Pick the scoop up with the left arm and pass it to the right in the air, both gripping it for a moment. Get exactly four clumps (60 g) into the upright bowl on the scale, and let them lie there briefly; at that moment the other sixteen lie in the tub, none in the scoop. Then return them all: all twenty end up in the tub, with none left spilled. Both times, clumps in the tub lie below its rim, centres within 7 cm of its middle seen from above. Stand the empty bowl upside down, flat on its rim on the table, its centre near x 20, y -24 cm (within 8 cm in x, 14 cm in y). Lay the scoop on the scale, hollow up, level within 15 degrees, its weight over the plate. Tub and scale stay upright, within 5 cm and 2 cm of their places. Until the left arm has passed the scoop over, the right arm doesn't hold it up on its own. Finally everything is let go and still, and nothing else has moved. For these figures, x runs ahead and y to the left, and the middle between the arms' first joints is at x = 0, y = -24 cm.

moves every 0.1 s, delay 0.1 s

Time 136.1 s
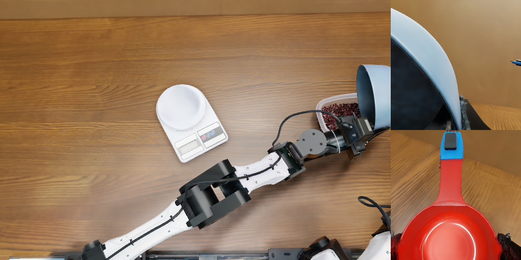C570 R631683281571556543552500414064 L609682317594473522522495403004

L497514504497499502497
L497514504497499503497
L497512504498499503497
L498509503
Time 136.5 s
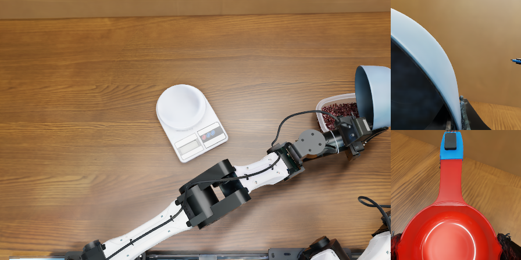C570 R631683281571556543552500414064 L609683317594473523522494403004

L499503501
hold
hold
L501498499
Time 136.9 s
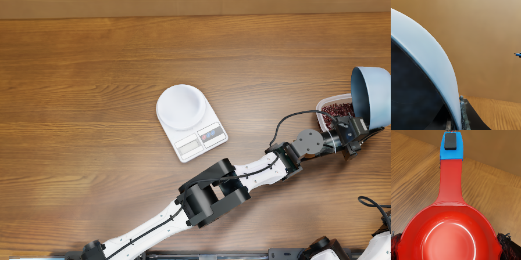C570 R631683281571556543552500414064 L608685318594476523522493403004

L501498499
L501498499
L501498499
L501498499
L501498499
L501497499
L500497499
L500497499
L500497500
L491488494494503500497
L481480488487505501497
L474466483482507500497
L472448481479508497497
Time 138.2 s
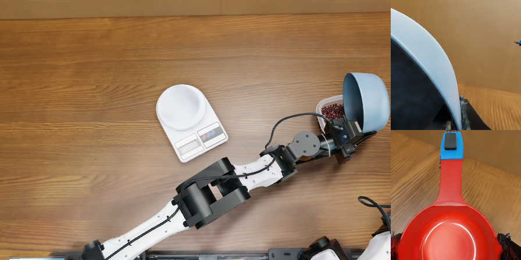C570 R631683281571556543552500414064 L604689317595483525523487403004

L471450478477510496497
L469456478476511497497
L468463478475511497497
L466467480475511498497
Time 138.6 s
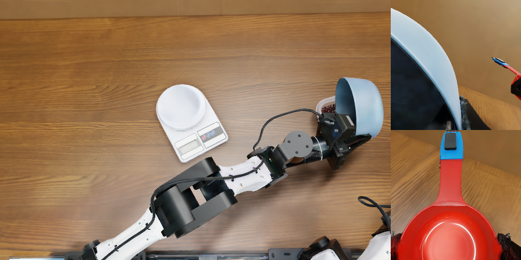C570 R631683281571556543552500414064 L595679310597490521517465408004

L466472480474511498497
L466474479474511498497
L466476478474511498497
L466478477474511498497
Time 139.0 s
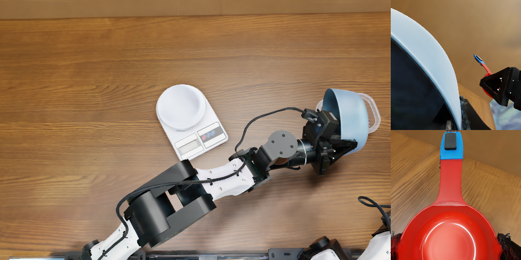C570 R631683281571556543552500414064 L584675304599497516511442419004

L466481477474511499497
L465483477474511499497
L465486476474511499497
L466488476474511499497
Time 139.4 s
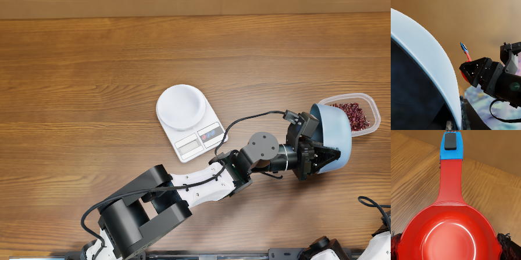C570 R631683281571556543552500414064 L573673298600502508507423436004

L466491475473511499497
L466493475473512500497
L465497475473512500497
L465498475474512499497
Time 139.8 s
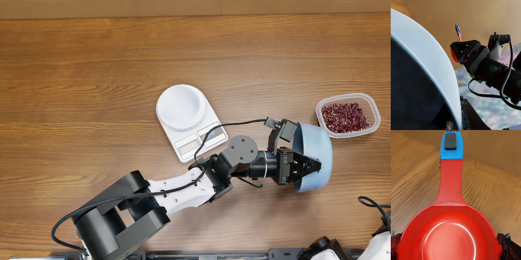C570 R631683281571556543552500414064 L562674292600506499505409459004

L466504475474512499497
L467509475474512500497
L469514476475511501497
L470516476476511501497
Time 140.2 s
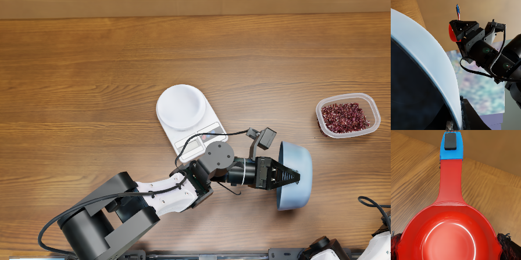C570 R631683281571556543552500414064 L553678287599505491503402479004

L479518482482509501497
L487524488486507501497
L493533493490505502497
L495538495492503504497
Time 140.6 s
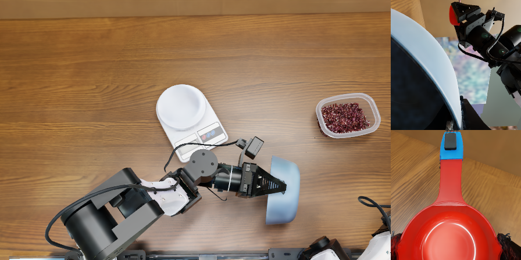C570 R631683281571556543552500414064 L546683281599500483499400495004

L496528497494502504497
L496516498496502503497
L496516498495501504497
L496516498495501504497
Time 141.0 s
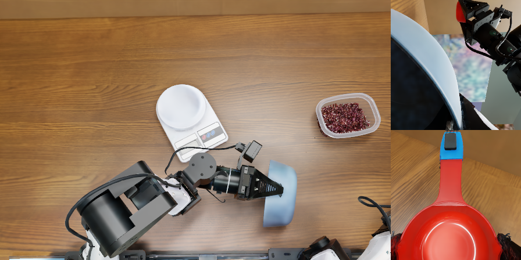C570 R631683281571556543552500414064 L546687281598500482499400497004

L496516498495501504497
L496516498495501504497
L490516500495501504497
L484517501496501504497
L479518502496501505514
